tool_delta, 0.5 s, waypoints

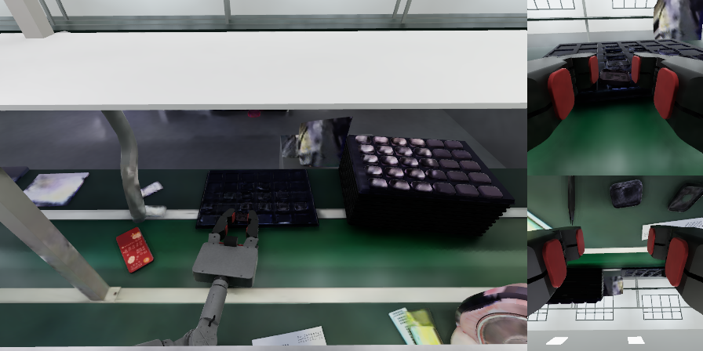R 230 715 102, 0 65 76, -100 -2 1, 106. L -88 753 599, 12 21 97, 99 6 -14, 60. Base. Camera 1529, 0 68 74, 100 1 0

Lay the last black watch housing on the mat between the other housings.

R500500500500500500500 L497500500500500500508 B500500500
